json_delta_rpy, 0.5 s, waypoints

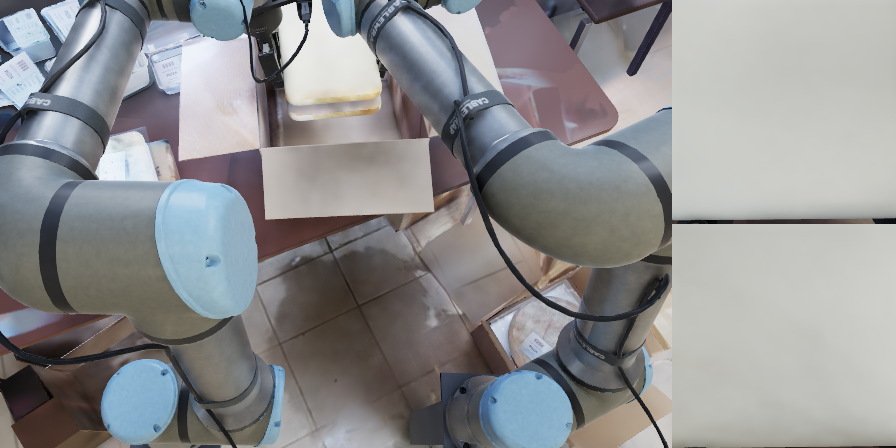R 618 -57 250, -6 17 -98, 99 15 -3, 87. L 589 118 252, -1 -16 -99, -99 -16 3, 87. Camera -46 -9 1005, 39 1 -92, 3 -100 0

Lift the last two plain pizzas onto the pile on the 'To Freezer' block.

{"right": {"position": {"x": -49.1, "y": 105.5, "z": 1.1}, "rotation": {"roll": 0.7, "pitch": -0.2, "yaw": 3.8}}, "left": {"position": {"x": -58.3, "y": 93.1, "z": 2.1}, "rotation": {"roll": 0.1, "pitch": -0.5, "yaw": 3.6}}}
